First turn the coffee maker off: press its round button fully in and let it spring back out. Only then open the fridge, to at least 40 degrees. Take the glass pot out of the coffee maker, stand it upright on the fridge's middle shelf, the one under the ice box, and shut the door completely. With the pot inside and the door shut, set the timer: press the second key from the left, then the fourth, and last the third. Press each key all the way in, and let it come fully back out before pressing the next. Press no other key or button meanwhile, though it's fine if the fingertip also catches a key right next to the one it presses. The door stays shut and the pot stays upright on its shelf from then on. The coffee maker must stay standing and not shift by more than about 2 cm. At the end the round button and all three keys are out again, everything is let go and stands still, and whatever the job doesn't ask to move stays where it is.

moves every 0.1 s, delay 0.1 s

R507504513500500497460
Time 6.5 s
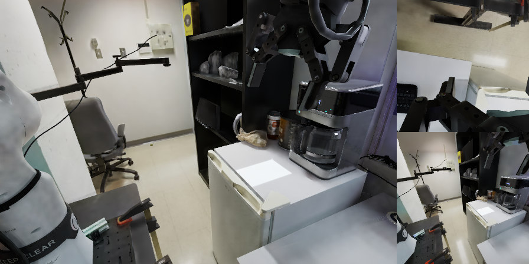C524 R525522320474596506450481584088e424442313

R515508525501500495460
R522512537501501493460
R519511535502502494460
R521512537502502493460
R522512538502502492460
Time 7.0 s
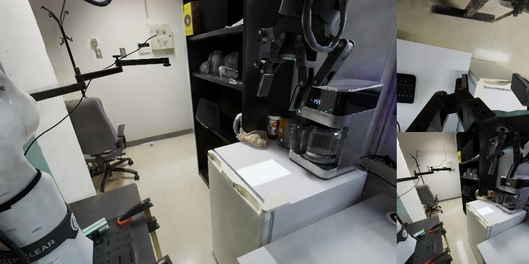C524 R530525328480598506448484584053e425442314

R524513541503503491460
R519510535502503493460
R519511535503503493469
R521511537503503492478
R524512541503503491487
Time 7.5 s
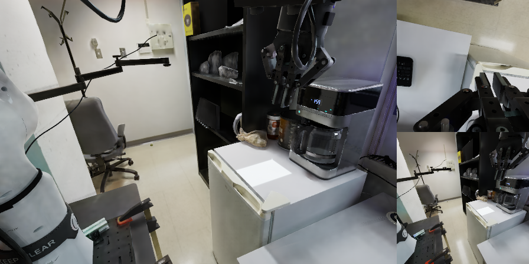C524 R538529341489599508447487584008e427443316

R519510535503502493500
R519511537503502493500
R521511538503503492500
R523512542504503491500
R519510535503503493500
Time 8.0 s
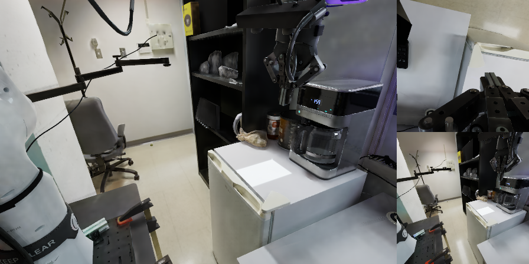C524 R545533354499599510446491584000e430443319

R519511536503502493500
R520511538504503492500
R523511542504503491500
R518510536504502492500
R518511537504502492500
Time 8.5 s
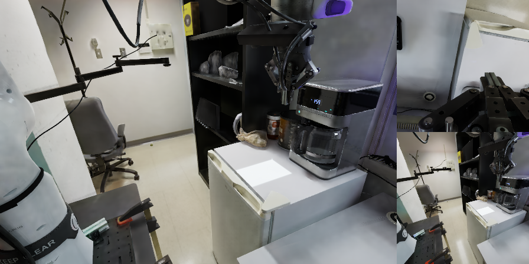C524 R552537368510599513446494584000e434444323

R520511538504503492500
R522512542505503491500
R518510535504502493500
R519510537504502492500
R521510539505502492500
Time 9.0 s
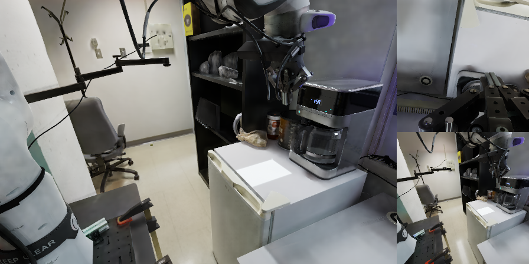C524 R558541381520597516447497584000e439446327

R524510543505503490500
R520509536504502492500
R521509538504502492500
R523509539505502491500
R526509543505502490500
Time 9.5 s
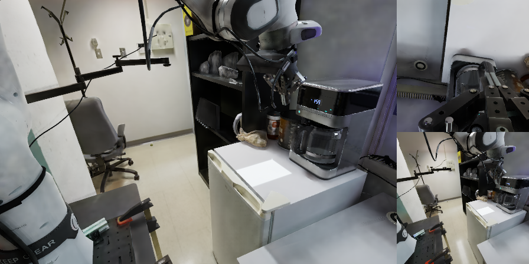C524 R565545395531593521447498585000e444449333

R522508536504502492500
R523510537504501491500
R525510539504501490500
R526510542505501489500
R522509537504501491500
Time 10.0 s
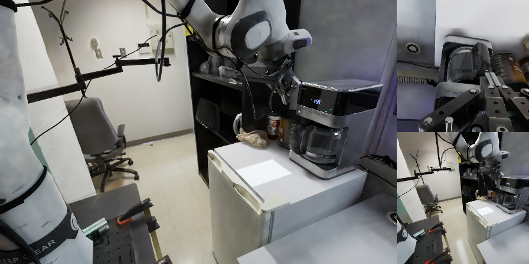C524 R570549407540588526448499585000e449452338

R521508534504501491500
R520506529504501492500
R519504525503501492500
R517504522503501493500
R515503519502500494500
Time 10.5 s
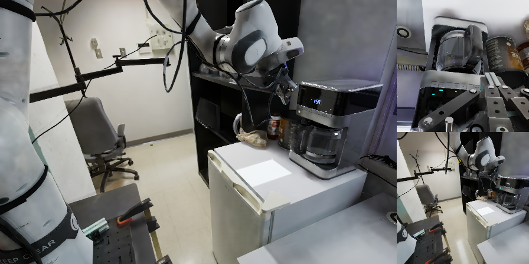C524 R575552418548582530448499585000e453457344

R513502515502500495500
R512501513501501495500
R512500512501501496500
R511500512501501496500
R511500512502500496500
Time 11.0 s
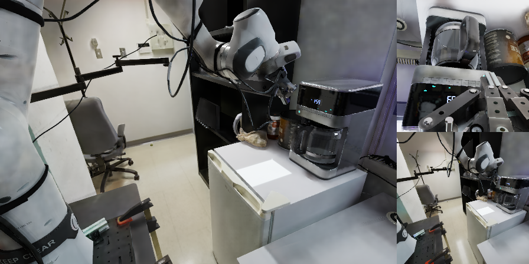C524 R577554423552579532448499585000e456459347

R510500509501500496500
R509500506501501497500
R507500505
R506499504
R506498503
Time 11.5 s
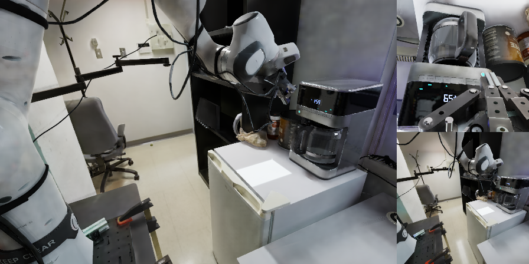C524 R579554425553578533448499585000e457461349

R506498502
R505499502
R504500502
R502500501
hold
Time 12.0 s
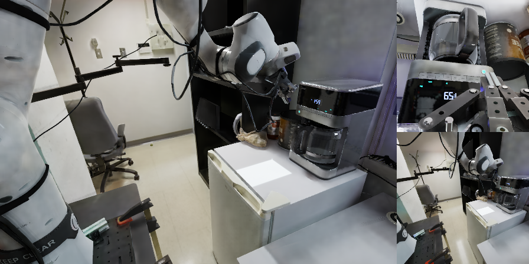C524 R580554426555577533449500586000e457462349

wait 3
R506510508500499500500
R512521516
R512521516
R516528522500498500500
R519530525501497500500
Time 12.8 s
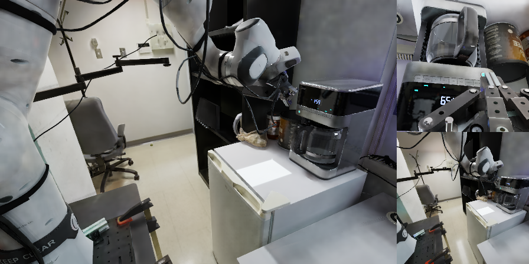C524 R582558428555577533448501585000e460465352

R517523521
R519524522
R521524521501498500500
R519520519
R519517516
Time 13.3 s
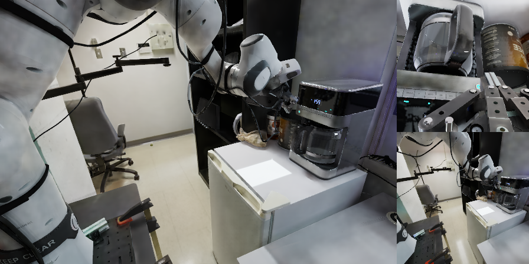C524 R587567436554577533446501584000e466474357

R519514512
R519508509
R518504508
R517502507
R515501506
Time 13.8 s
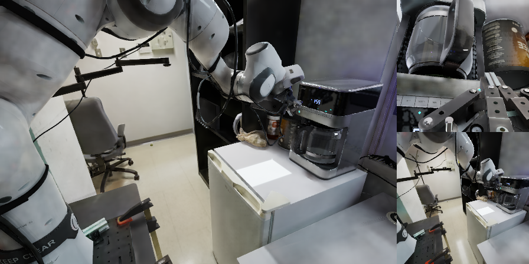C524 R594571440556576534446502584000e470482360

R511501505
R510502504
R509502504
R507502503500498502500
R507502503500498502500
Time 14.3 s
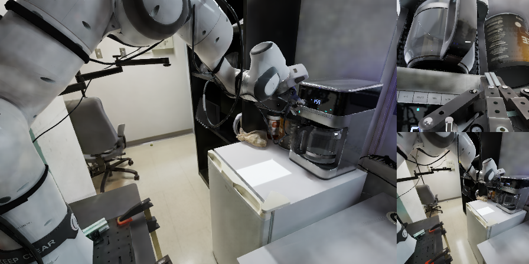C524 R597571441556576534447501585000e472485361

R507502503500498502500
R506502502500498503500
R504502501500498503500
R503501501
R503501500
